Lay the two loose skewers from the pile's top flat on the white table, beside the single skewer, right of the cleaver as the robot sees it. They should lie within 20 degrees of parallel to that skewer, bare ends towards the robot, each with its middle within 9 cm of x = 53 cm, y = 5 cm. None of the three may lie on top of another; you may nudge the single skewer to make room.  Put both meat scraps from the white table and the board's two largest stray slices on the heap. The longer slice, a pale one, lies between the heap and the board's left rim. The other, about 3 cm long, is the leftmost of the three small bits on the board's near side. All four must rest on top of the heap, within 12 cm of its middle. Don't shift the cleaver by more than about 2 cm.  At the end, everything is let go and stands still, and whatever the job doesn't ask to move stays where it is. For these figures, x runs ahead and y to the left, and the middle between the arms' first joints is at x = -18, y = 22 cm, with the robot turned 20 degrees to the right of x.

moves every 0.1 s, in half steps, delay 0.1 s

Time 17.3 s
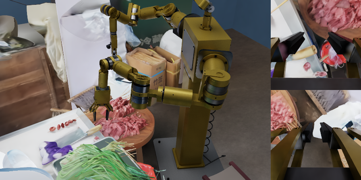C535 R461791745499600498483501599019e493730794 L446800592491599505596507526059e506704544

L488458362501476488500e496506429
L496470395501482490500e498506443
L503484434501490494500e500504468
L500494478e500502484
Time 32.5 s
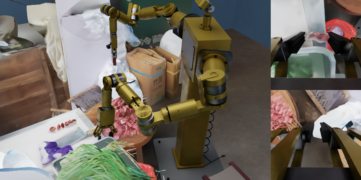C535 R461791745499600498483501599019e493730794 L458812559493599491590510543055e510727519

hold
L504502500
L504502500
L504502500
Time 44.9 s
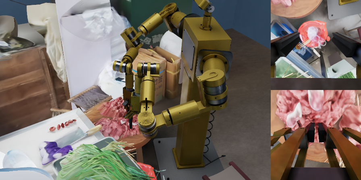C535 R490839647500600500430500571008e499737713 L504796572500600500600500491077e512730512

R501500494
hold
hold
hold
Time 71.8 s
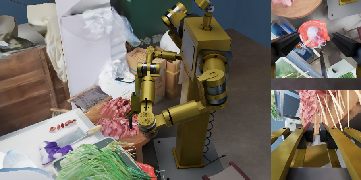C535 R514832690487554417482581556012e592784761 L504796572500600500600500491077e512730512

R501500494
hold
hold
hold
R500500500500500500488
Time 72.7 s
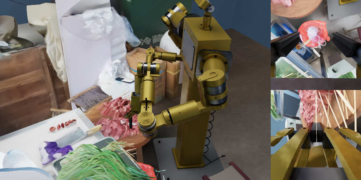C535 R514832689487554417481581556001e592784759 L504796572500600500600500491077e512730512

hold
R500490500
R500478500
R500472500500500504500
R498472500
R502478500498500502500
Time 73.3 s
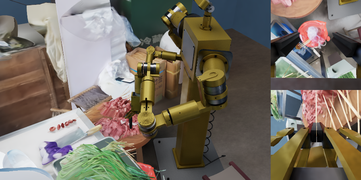C535 R513826689486554417481581555001e592784760 L504796572500600500600500491077e512730512

R500488502
hold
hold
hold
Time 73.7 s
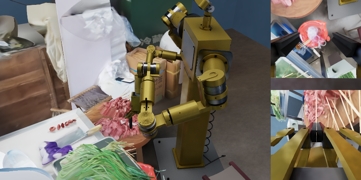C535 R513825689486552416480582554000e591784760 L504796572500600500600500491077e512730512

R495498493e492502499
R483488474498496502500e477508493
R467474450494492503500e451516486
R452460426491490505500e430520480
R442446409491488507500e410520474
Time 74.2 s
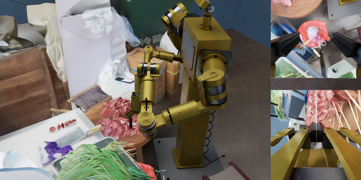C535 R508820680489549414477583551000e582786757 L504796572500600500600500491077e512730512

R437432398491484509500e393518470
R436422394493482511500e379510468
R436414394496482514500e369500465
R439410398502482516500e363488464
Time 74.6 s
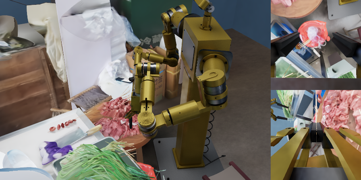C535 R496806658497545411467584544000e560788751 L504796572500600500600500491077e512730512

R438410404506482521500e359476466
R441416417507484523500e365464469
R445420431512488521500e372454473
R446422444513490524500e380446476
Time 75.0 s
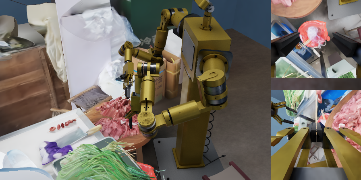C535 R485790640501551414452576545000e533782745 L504796572500600500600500491077e512730512

R449432456513492524500e396444480
R451444468512498519500e415446486
R458452479510500517500e433452490
R467466488508500515500e451462492
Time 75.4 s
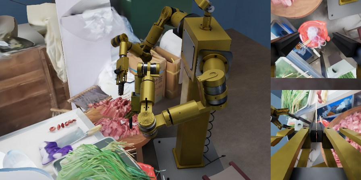C535 R475779633495559419441564550000e515773741 L504796572500600500600500491077e512730512

R479478494505500509500e470476497
R492490497e488490499
hold
hold
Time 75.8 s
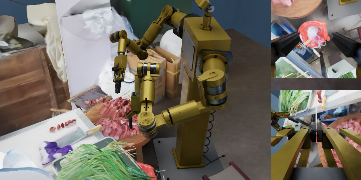C535 R472776632493560420439560551000e510768740 L504796572500600500600500491077e512730512

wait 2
R492502497e500500496
R467506490502506500500e496494485
R436510483504514500500e491484469
R412512474508518501500e487474452
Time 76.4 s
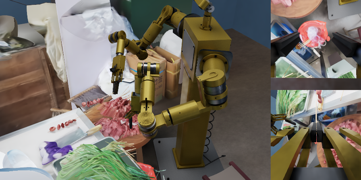C535 R465778631488562423442559556000e509766737 L504796572500600500600500491077e512730512

R403520469512520499500e483464440
R401526467514520500500e484456432
R409530470520520502500e486450428
R425534471524516503500e488442426
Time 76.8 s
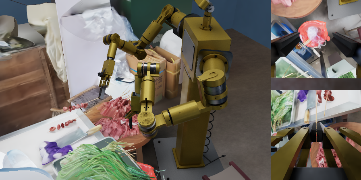C535 R442786626476571434452550572000e506758724 L504796572500600500600500491077e512730512

R436534475526510505500e492438427
R456532477528506505500e496438431
R472528481527502507500e499440437
R479518488527500509500e504446446
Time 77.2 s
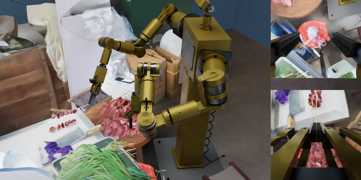C535 R431794623468582453455531584000e505747711 L504796572500600500600500491077e512730512

R489512491523498509500e505452456
R495504491515496508500e506464468
R499502494510496503500e504478480
R501500494e501486490
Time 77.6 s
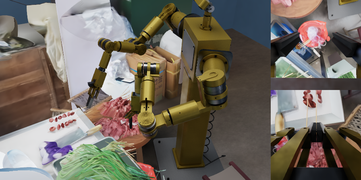C535 R429797623465586464452517586000e506739704 L504796572500600500600500491077e512730512

R500496496
hold
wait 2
R500514500e504510502
R500544500500504500500e510522503
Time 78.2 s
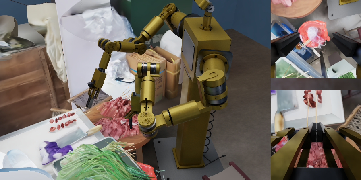C535 R428797622464586463451516586000e506739703 L504796572500600500600500491077e512730512

R502552502e511524505
R504530502e506514503
R502508500
hold
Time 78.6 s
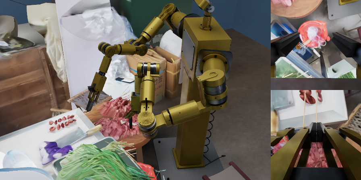C535 R428803622464586464453516587000e507741703 L504796572500600500600500491077e512730512

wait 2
R500500500500500500514
R500500500500500500512
R500500500500500500509
hold
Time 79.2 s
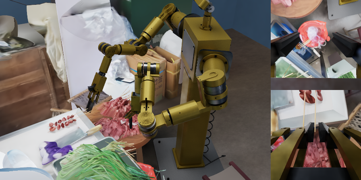C535 R428803622464586464453516587011e507741703 L504796572500600500600500491077e512730512

hold
hold
R504490504
R509480509
R505480509
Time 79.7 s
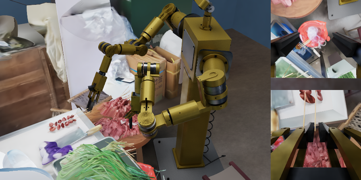C535 R429801623464586464453516587011e507741704 L504796572500600500600500491077e512730512

R505480507
R507476509e486500519
R507474509e484498520
R498476514
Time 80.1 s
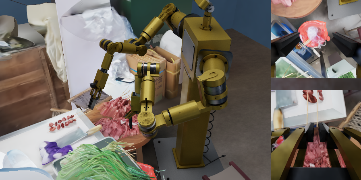C535 R431797624465586464453517587011e506742705 L504796572500600500600500491077e512730512

R499488506
R498496500
hold
hold
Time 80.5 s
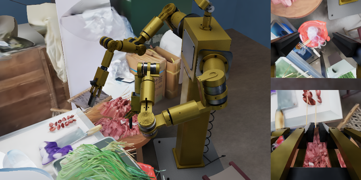C535 R431795625464586464453516587011e505742706 L504796572500600500600500491077e512730512

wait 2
R501498506504500502500e502504500
R505496527515496512500e506508503
R510486549528492521500e510514503
R515470566537492530500e512516503
R519452577542492539500e513520506
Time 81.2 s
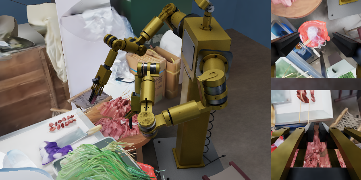C535 R433792636453586479449493586011e507744707 L504796572500600500600500491077e512730512

R527430578541494545500e515522508
R538416573535496546500e515522508
R555412569527498543500e515522508
R566414560518500540500e513520510
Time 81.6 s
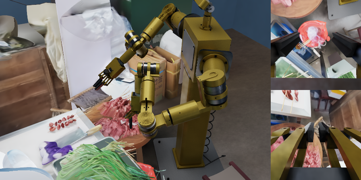C535 R441775654427568501457454578011e509748708 L504796572500600500600500491077e512730512

R569426552510500535500e511518509
R564446541505498529500e509516509
R551464530500498520500e505512509
R530480516499498510500e504506504
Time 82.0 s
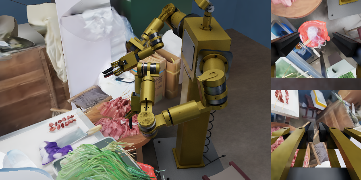C535 R453762664414550504469442575011e511751710 L504796572500600500600500491077e512730512

R512494503e502502500
hold
hold
hold
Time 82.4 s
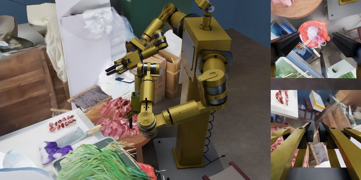C535 R455762664413549503470441575011e512753712 L504796572500600500600500491077e512730512

hold
R497508510e499508508
R490530531503504506500e501526530
R481560562509508513500e503548559
R484586587514506516500e508568589
R494608608518504518500e517576617
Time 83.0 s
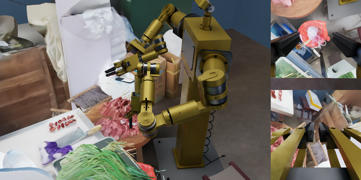C535 R452772675409541508478436574011e513761723 L504796572500600500600500491077e512730512

R513622620520498520500e528578642
R538628625522488517500e540570662
R567632622523478511500e549554671
R593630617522470504500e557532674
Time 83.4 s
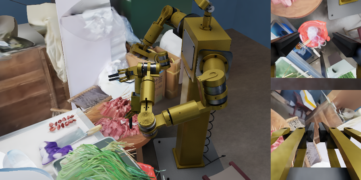C535 R459796698404527504482425564011e520773752 L504796572500600500600500491077e512730512

R616624610521466496500e558512666
R633614602517464488500e557494651
R633592592512466483500e547478632
R624572580510472481500e538472607
